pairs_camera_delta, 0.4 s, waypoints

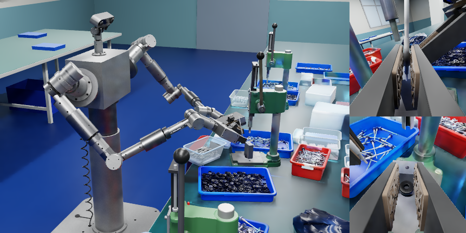R 302 103 1866, 80 36 48, 37 32 -87, 13. L 303 67 1918, 37 29 -88, -90 34 -27, 6. Base. Camera 863, 0 -94 -34

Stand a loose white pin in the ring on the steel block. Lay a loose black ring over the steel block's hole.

R: position x=+19 y=+0 z=+7 grip=-3 | L: position x=+0 y=+0 z=+0 rotation rx=+0.1 ry=+0.0 rz=+0.1 grip=-4 | base forward=+0 left=+0 turn_left=+0.0
